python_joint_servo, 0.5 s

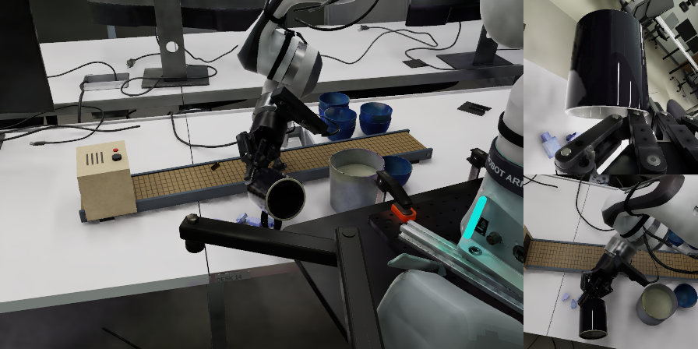R joints -2 67 13 -88 31 94 -22, 393 246 123, -77 56 -31, 21 69 70, 10. Camera -384 528 667, 79 -30 -54, -36 -93 0
arm.servo_j([-0.033, 1.177, 0.227, -1.535, 0.548, 1.647, -0.388])
arm.gripper.move(0.010)

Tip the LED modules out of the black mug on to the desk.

arm.servo_j([-0.089, 1.043, 0.336, -1.736, 0.544, 1.843, -0.812])
arm.gripper.move(0.000)
